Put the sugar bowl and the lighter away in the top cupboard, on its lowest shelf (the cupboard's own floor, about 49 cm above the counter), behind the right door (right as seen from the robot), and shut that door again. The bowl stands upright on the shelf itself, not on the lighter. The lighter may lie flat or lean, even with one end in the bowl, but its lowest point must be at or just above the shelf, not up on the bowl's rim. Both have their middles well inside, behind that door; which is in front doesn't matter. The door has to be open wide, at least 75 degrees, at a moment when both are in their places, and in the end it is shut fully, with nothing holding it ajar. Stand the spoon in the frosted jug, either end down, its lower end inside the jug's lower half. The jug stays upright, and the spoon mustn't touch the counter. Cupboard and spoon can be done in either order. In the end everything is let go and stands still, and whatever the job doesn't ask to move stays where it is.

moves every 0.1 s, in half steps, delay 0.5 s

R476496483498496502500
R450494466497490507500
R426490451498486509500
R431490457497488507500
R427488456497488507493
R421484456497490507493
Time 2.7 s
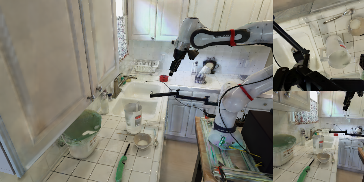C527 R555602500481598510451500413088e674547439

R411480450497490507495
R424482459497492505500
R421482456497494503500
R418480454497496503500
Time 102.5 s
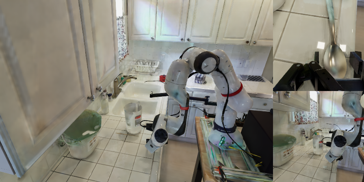C527 R531719469504576564600500494054e573561447

R500500500500500500464
hold
hold
hold
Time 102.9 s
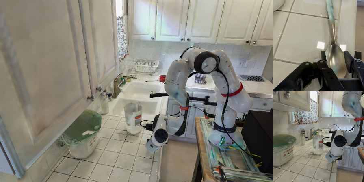C527 R531718469504576564600500494037e573561447

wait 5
R498468500498502502490
R498434500499506504490
R497394503495516515490
R499364504494526522490
R502360508492532528490
R504368509493536532490
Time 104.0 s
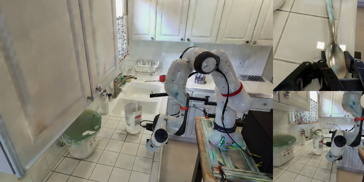C527 R531718469504576564600500494037e573560447

R508388510491540535490
R510408506491544535490
R509424504489546535490
R504434501487546535490
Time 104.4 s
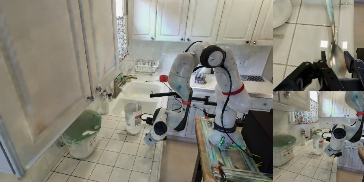C527 R528706470502578562599508486037e581553449

R500440502488546537490
R498444500486546538490
R496446501485546536490
R495448503485546536490
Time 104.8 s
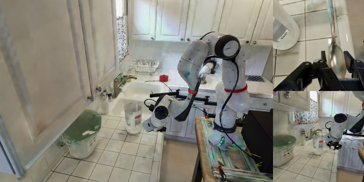C527 R527689472500580559592523468037e596543451

R493446504485548536490
R491444504483548536490
R489442504483548536490
R487438507483548536490
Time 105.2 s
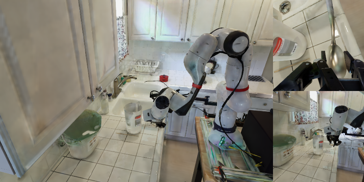C527 R526679474498583555576537446037e607538452

R484436510485548534490
R482432510485546534490
R478428513485546534490
R477422517485548534490
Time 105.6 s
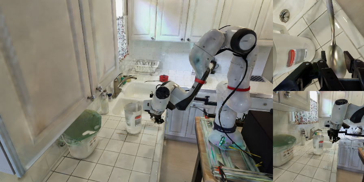C527 R525670475496586551555545429037e616536452

R470412523485548534490
R465404526485548536490
R455388536485546536490
R448378544487546535490
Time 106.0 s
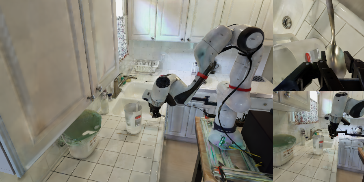C527 R522662478493588548533547418037e623534453

R444378551487546534490
R440384554489546533490
R440404552487548534490
R438422552486548532490
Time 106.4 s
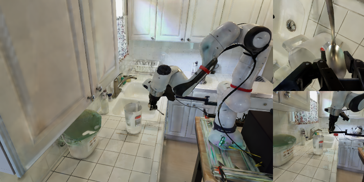C527 R519649481487589544506545411037e632534453

R438444552486548532490
R434458553486546532490
R427478552484546532490
R422494554485546534490
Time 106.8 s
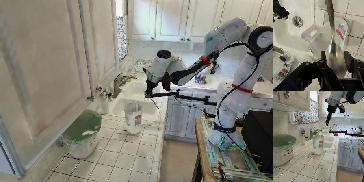C527 R511629491478588543475537410037e638534453

R418506555484544532490
R421510552486540530490
R428510544489532525490
R435510541492526520490
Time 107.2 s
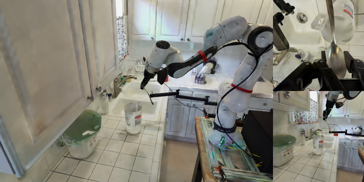C527 R506620498474586544453528416037e637534453

R442508535495520515490
R448508532495516513490
R451506527496514511490
R455506526496512509490
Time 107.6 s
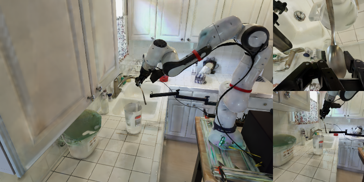C527 R499619505469585543434514426037e632534454

R454506524498512509490
R456508524498510509490
R456508524498510509490
R459508519497508507490
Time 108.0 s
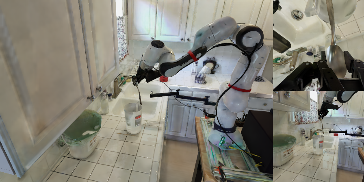C527 R495620509467584544426506433037e628534455

R465508516499506504490
R468506511
R469506509
R471506508
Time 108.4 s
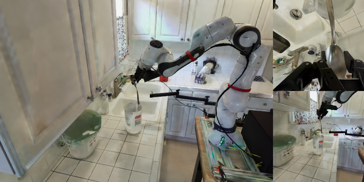C527 R493620512466583544423502437037e625534456

R471506508
R473508508
R480506504
R488504503
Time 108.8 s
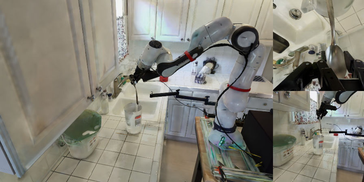C527 R492620513466583544422501438037e624534456

R496500499
R502496498
R503496497
R505496497
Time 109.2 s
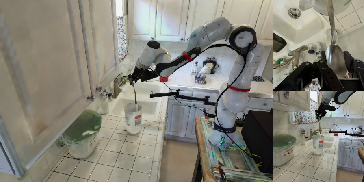C527 R489621514466583545421500438037e622535457

R505498497
R505498497
R507498496
R507498496
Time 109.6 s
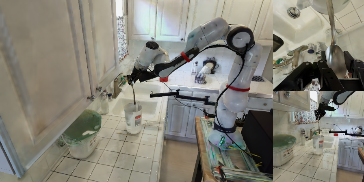C527 R487621514466583545421500439037e619535458

R508498498
R508498498
R508500498
R508502498
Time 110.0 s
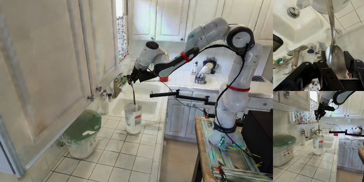C527 R487621514465583545421500439037e620535458

R508504498
R506504499
R504502499
hold
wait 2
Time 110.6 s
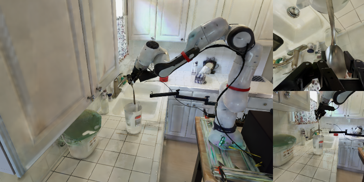C527 R488621514465582545421500439037e620535458

hold
R498530500
R496560501
R494580501
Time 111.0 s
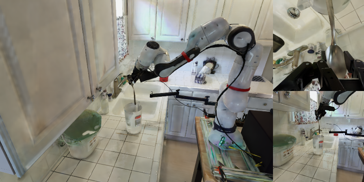C527 R488621514465583545421500439037e620535457

R486596503
R481604506
R479602509
R477602509
R477604509
R477598509
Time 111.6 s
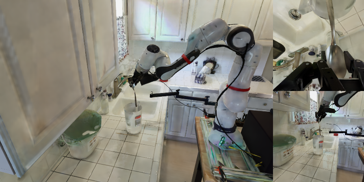C527 R490627514466583545421502439037e619535458

R479602509
R479604509
R479600509
R479592509
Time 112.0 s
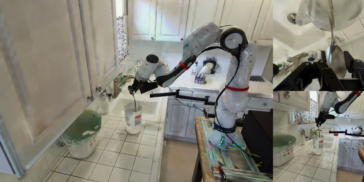C527 R489641514467583546421502438037e612537460

R475580507
R471568506
R468556505
R468546505
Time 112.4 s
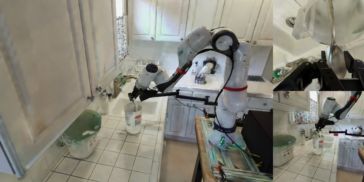C527 R489655514467582546421502438037e604539463

R470540504
R472534504
R472532504
R474530504
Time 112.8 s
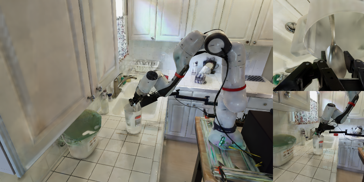C527 R490666515467583545421502439037e598542465

R474532504
R474532504
R474526504
R474520504
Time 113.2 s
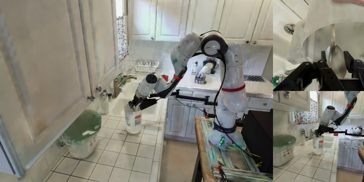C527 R490671515467583545421502439037e594544466

R476514503
R476512503
R478512503
R480512502
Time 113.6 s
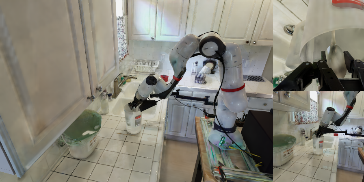C527 R489673515467583546421502439037e593545466

R486510501
R492506502
hold
hold
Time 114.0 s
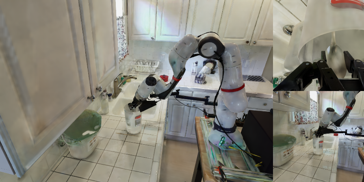C527 R488674515466583545421501439037e591546467

R502496500
R504496499
R504496499
R504496499
